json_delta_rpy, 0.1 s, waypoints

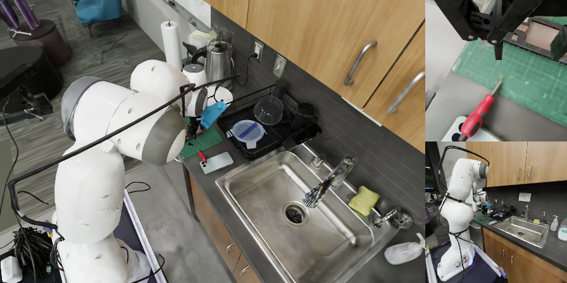R 482 333 90, 0 0 -100, 93 37 -1, 58. Camera 161 -269 909, 34 51 -79, 83 -55 0

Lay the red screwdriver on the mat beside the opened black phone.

{"arm": {"position": {"x": -24.5, "y": -57.9, "z": 4.5}, "rotation": {"roll": -0.1, "pitch": -0.5, "yaw": -30.0}, "grip": 0.55}}
